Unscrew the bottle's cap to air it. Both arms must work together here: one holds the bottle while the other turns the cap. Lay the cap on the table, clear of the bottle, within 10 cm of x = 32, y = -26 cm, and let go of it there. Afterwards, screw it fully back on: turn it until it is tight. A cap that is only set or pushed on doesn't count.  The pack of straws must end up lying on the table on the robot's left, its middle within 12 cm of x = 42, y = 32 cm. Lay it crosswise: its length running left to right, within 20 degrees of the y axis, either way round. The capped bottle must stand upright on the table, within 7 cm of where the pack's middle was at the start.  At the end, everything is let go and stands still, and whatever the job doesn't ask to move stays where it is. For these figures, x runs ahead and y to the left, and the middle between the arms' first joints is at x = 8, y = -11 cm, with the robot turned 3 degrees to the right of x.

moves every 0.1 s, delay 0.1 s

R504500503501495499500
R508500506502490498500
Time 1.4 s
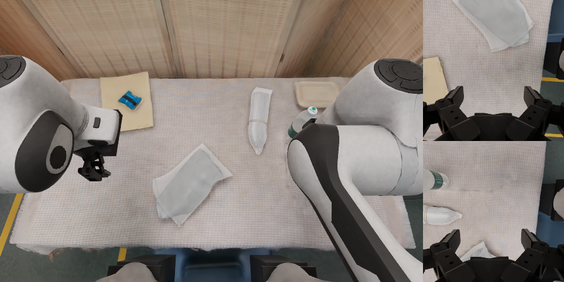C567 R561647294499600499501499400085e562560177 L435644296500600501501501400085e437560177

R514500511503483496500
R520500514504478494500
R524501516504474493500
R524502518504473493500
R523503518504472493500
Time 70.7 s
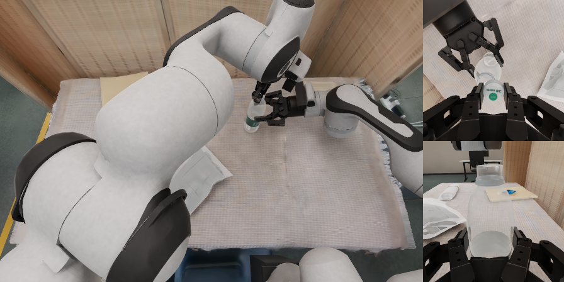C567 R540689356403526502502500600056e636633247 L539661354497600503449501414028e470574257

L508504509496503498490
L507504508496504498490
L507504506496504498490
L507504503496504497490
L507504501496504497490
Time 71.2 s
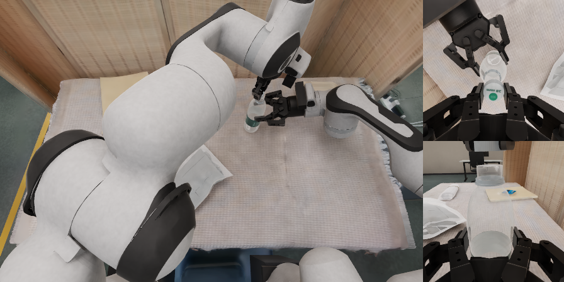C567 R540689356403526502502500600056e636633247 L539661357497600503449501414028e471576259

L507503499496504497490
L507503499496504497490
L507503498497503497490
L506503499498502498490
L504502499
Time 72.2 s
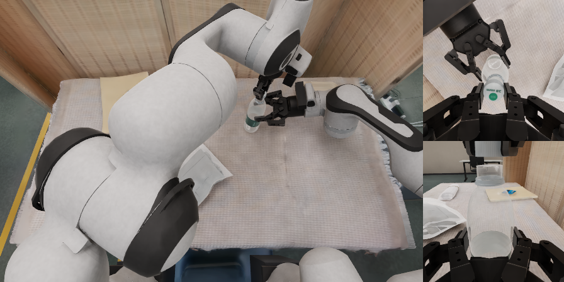C567 R540689356403526502502500600056e636633247 L541662357499600500446500416028e472578261

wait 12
L500501497500499500490
L500502496
L500502496
L499502496
L499503497
L499503498
L500506498
L500508499
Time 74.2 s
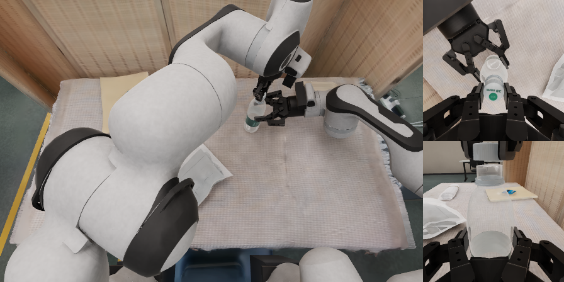C567 R540689356403526502502500600056e636633247 L541663356499600499446499416028e472578261

L500511499
L501512500
L501511501
L501512500
L501514500
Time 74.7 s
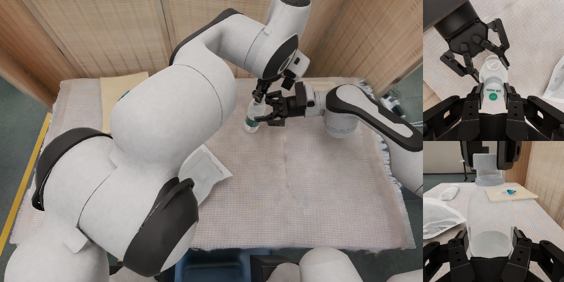C567 R540689356403526502502500600056e636633247 L541665356499600500446499416028e472578261

L501515500
L501515501
L501513500
L501511500
L501510500
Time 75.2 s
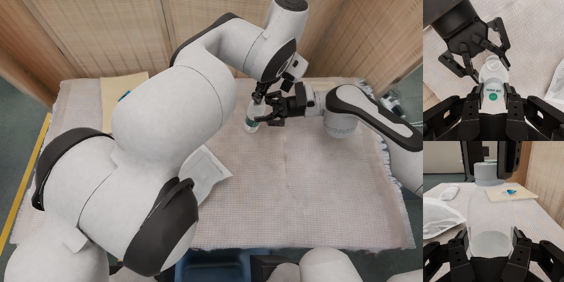C567 R540689356403526502502500600056e636633247 L540667356500600500446500416028e472578261

L501510500
L501510500
L501510500
L501510500
L501510500
L501510499499506500490
L501510499499514500490
L500510499499534500490
L500510499499551501490
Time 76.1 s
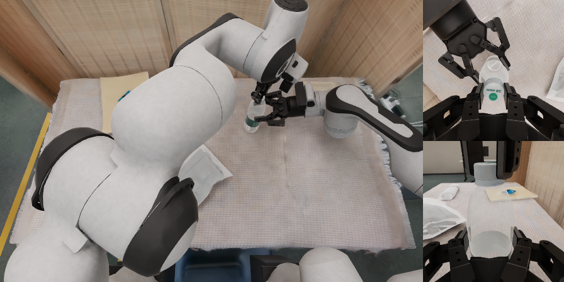C567 R540689356403526502502500600056e636633247 L541667356500600500437500423028e471578261

L500510499500562501490
L499509499500567501490
L499509499500568501490
L499509499500569502490
L499508499500557502490
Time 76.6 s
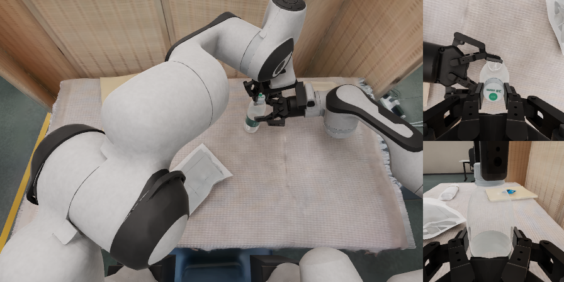C567 R540689356403526502502500600056e636633247 L541667356501600500400501494028e469578263

L499507499500545502490
L499506499500534502490
L499504500500528502490
L499504500500519502490
L499504499500512502490
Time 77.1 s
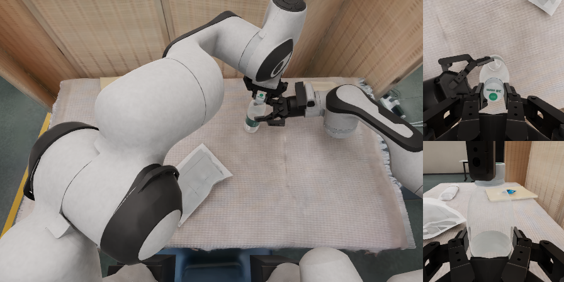C567 R540689356403526502502500600056e636633247 L541667356501600500406501535028e467578264

L499504500500508502490
L499504500500508502490
L499504500500507502490
L499504500500507502490
L499504500500506502490
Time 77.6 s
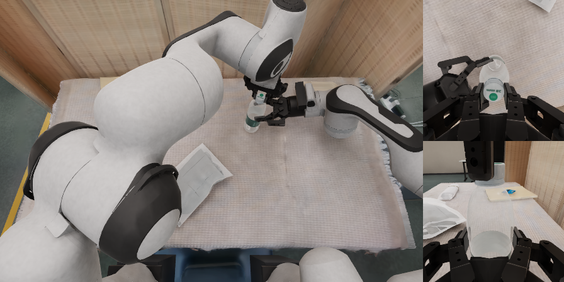C567 R540689356404526502503500600056e636633247 L541667356501600501408500539028e467578264

L499504500499504501490
L499504500
L499504500
L499504500
R499500500500500500529 L499504500
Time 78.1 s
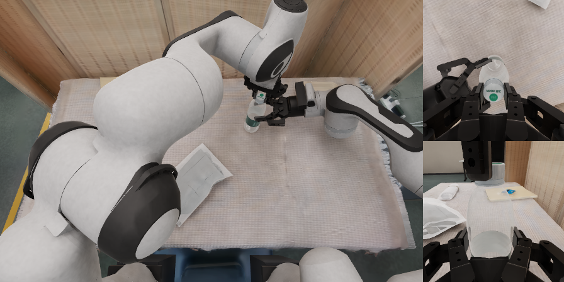C567 R540689356404526502503500600056e636633247 L541667356500600501409500543028e467578264

R499500500500500500529 L499504500
R499500500500500500529 L499504500
R500500500500500500521 L499504501
R500502499499500500508 L498504501499496501490
R500503499 L498504501499495501490
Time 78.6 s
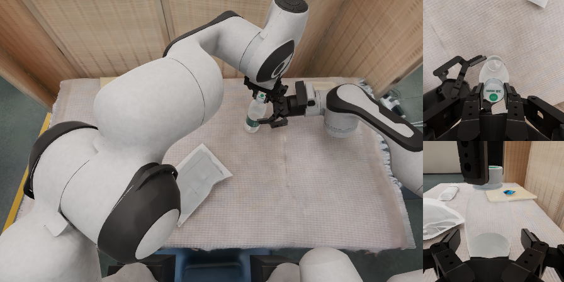C567 R540688356403526503503500600085e636633247 L541667356500600500411500546028e467578264

R500503499 L498504502499495501490
R500503499 L498504502499495500490
R500503499 L498504502499495500490
R500503499 L498504502499495500490
R500502499 L498504502499495500490
L498504502499495500490
R511497499 L498504502499495500490
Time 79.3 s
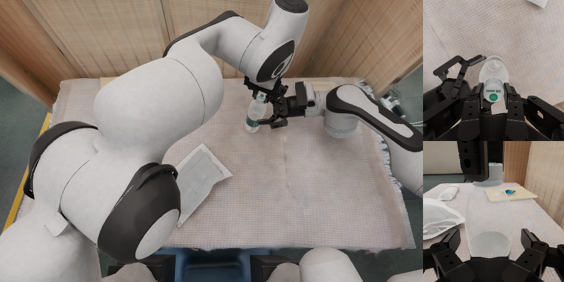C567 R540689356403526502503501600085e636633246 L541667355500600500411500546028e467578264

R522495499 L498504502499495500490
R536491498 L498504502499495500490
R548488496 L498504502499495500490
R542488495 L498504502499495500490
R541487495 L498504502499495500540
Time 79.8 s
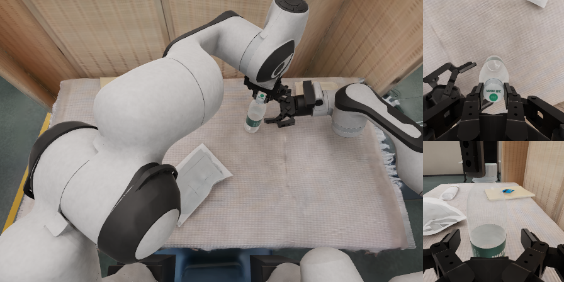C567 R550688357403525503503501600085e637633245 L541667355500600500411500546028e467578264

R538487494 L498504502499495500540
R532488494 L498491502499495500540
R528489495 L499477503500495500534
R519492495 L501474505501495499522
R511494495 L502464506502495499511
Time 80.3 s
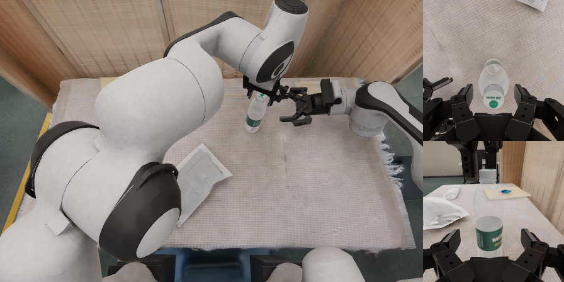C567 R561685357403524504504501600085e638632241 L540667355499600498411499546070e467578264

R506495495 L501462505502495499500
R504495494 L500461504501495499500
R504496495 L500467503501495499500
R503497496 L500469502502495499500
R502498497 L500472502502496499500
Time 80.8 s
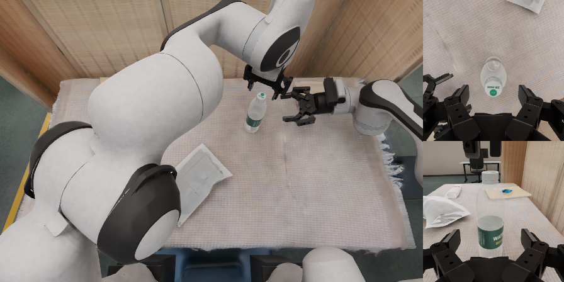C567 R563684356403526502503501600085e638631241 L541659356498600499411499546070e467578264

R500499497 L500473501501496499500
R499500498 L499473501501496499500
R498501498 L500474502502496499500
R498501498 L500474502502496498500
R498501498 L500475501502496498500
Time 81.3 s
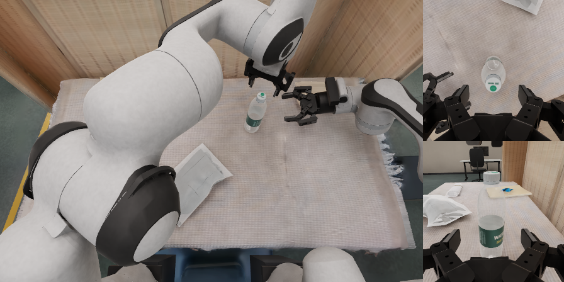C567 R563684355404527502502501600085e638629241 L541655356498600499411499545070e467577264

L499477501501496499500
L499479500501496499500
L500482501501496499500
R500501502 L500484501501496498500
R500501502 L500485501501496498500
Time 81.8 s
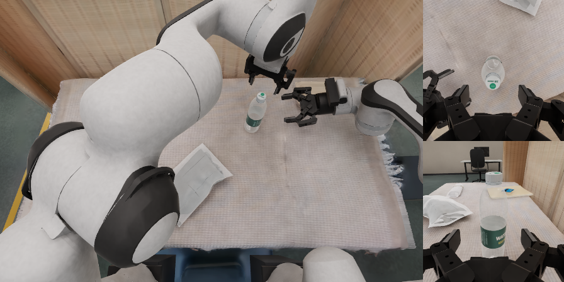C567 R563684355404526502502501600085e638629240 L540653356498600499411499545070e466577263

R500501502 L500485501501496498500
R500501502 L500486500501496498500
R500501502 L500489499501496499500
R500501502 L500494498500497499500
R500501502 L500499498
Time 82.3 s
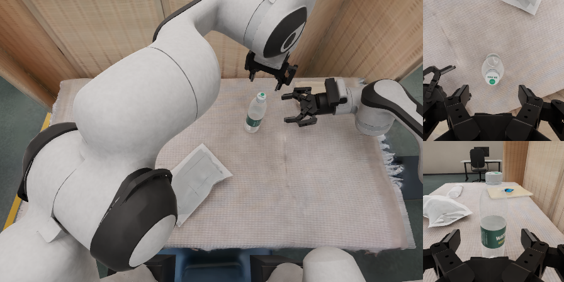C567 R563684355404526502502501600085e638629240 L541648356500600500410499543070e466576263

R499501502 L500503499
L499504499
L499504500
L500504500
L501502500
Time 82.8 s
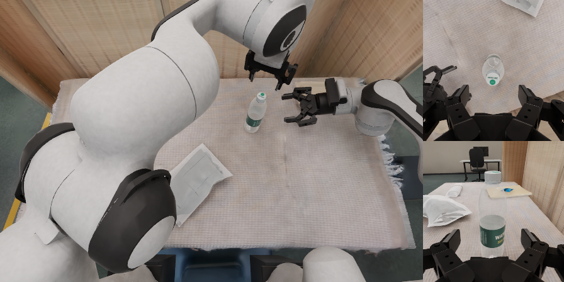C567 R563684355404526502503501600085e638630240 L540649356500600499409500542070e466576262

L502501500
L502500501
L502500501
L502500501
L502500501
hold
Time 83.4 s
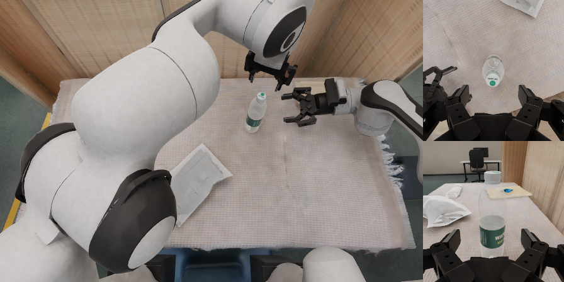C567 R563684355403526502503501600085e638630240 L540649356500600499409500542070e466576262

hold
hold
hold
hold
hold
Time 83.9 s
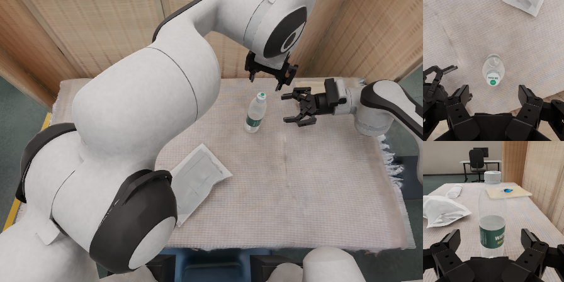C567 R563684355403526502503501600085e638630240 L541649356500600500409500542070e466576262

hold
hold
hold
hold
hold
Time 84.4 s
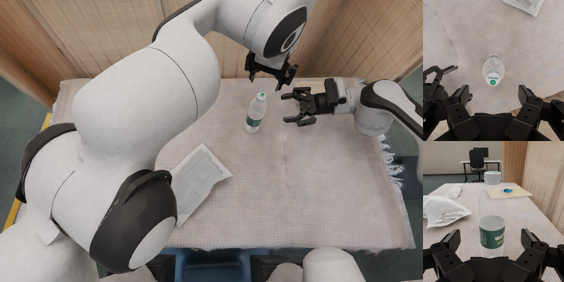C567 R562684355403526502503501600085e638630240 L541649356500600500409500542070e466576262

hold
hold
hold
hold
hold
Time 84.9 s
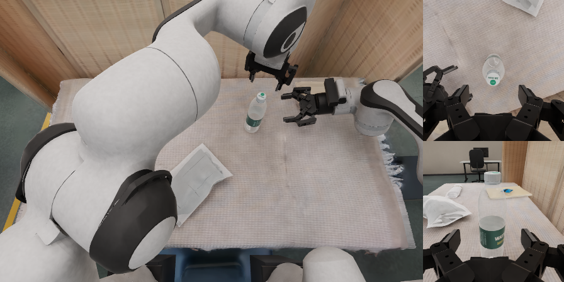C567 R562684355403526502503501600085e638630240 L541649356500600500409500542070e466576262

done
